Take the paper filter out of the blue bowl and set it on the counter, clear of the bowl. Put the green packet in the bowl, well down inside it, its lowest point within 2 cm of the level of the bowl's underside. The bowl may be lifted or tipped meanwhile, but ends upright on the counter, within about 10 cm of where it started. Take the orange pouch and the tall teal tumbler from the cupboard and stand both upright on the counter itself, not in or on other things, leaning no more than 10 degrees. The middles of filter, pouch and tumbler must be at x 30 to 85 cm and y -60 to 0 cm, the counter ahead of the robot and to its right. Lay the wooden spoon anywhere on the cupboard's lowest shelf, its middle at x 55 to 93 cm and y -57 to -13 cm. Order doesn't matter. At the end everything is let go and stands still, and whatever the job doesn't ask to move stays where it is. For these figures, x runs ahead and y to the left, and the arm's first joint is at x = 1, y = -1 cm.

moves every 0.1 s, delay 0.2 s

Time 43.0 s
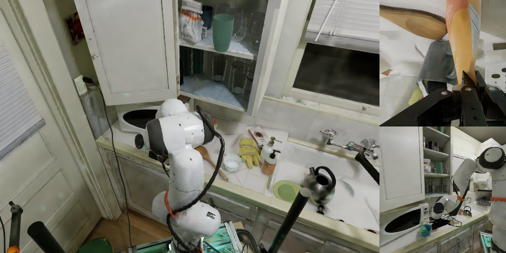C543 R481765500550565558418513556006e487637392

R498502505
R500502503
hold
hold
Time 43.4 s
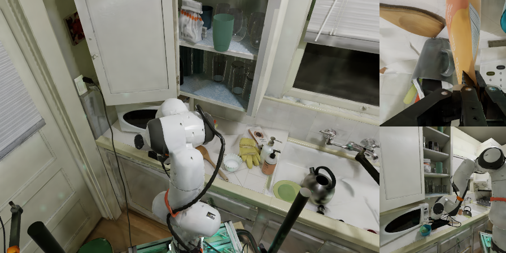C543 R479765502549564560417511555006e488637393

hold
R499499499
R499499499
R500499499
hold
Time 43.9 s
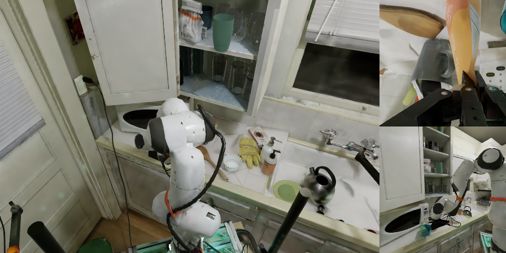C543 R479765502548564560417511555006e488638394

R501499499
R501499499
R501499499
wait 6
R501499499500500500540
R501499499500500500540
R501499499500500500540
R500500498500500500534
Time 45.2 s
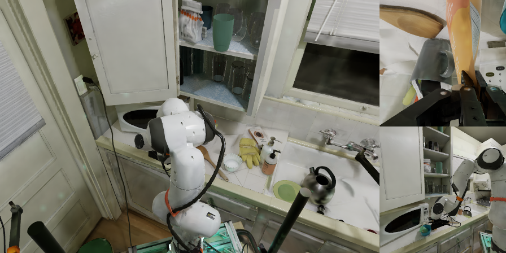C543 R479765502548564560417511555012e488638394

R500501498499500500526
R500502497499500500517
R500502497499500500509
R500502498
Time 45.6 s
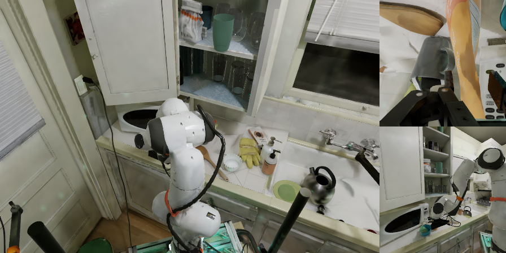C543 R479764502549564560417511555046e488637394

hold
hold
hold
hold
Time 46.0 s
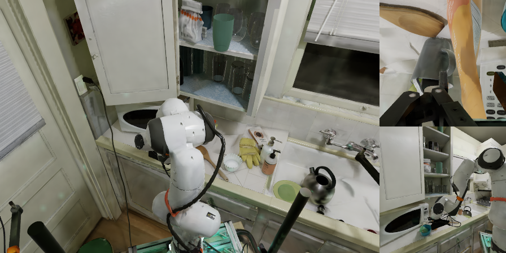C543 R480765502549564560417511555051e488637393

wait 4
R496497496
R494493493
R487483484
R481473476
R482469470498496500500
R487468467496492499500
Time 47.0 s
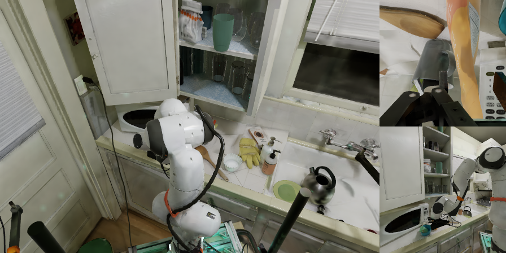C543 R478763500549565558418511556051e486637390

R508480472490485499500
R526493478484480500500
R544509487479476501500
R554520494476474501500
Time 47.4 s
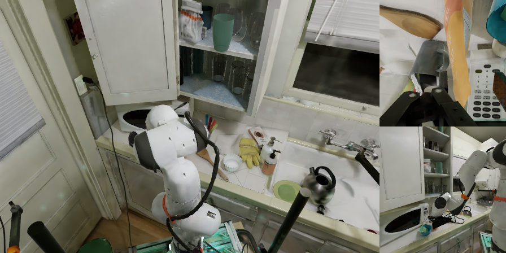C543 R473756492543569558413514548051e481634378

R551526498477475502496
R544528500479476502495
R534529501481478502500
R528529502482480502500
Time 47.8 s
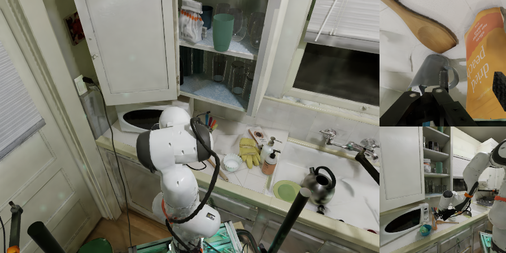C543 R490759490528582549404522519046e485633375

R525527502483482502500
R524526502484482502500
R525526501484481502500
R526526502484481502500
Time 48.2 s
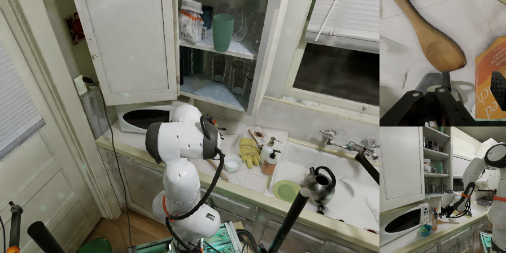C543 R499764490521589540402522501046e490634380

R532529503481478502500
R539532504478476502500
R542534506476474502500
R545535509475474503500
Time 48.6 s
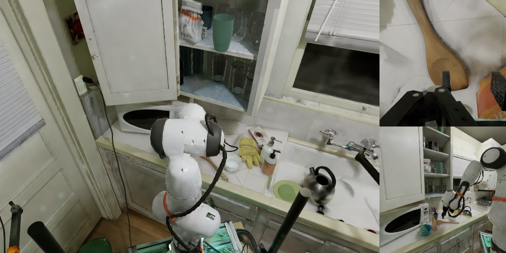C543 R508769489513595529404519480046e493635385

R538532509479478503500
R530529510483483503500
R517523508488489502500
R507517506492494502500
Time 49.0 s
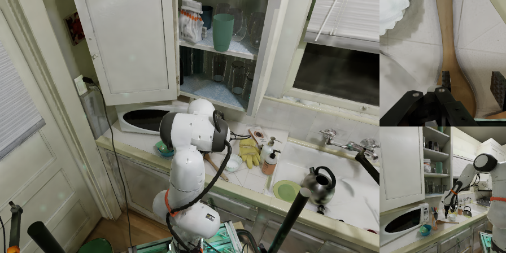C543 R521776489507599511411511455046e499638393

R502511504495497501500
R502508502496498501500
R501507501496499501500
R501507500496499501500
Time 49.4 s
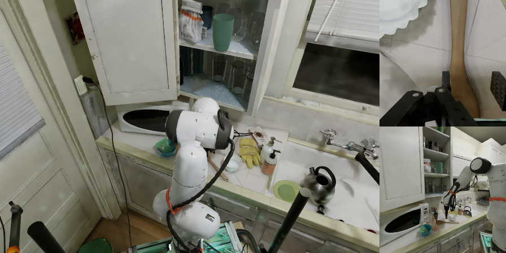C543 R524779491505600506414508449046e502640398

R501506501
R501505502
R501504501
hold
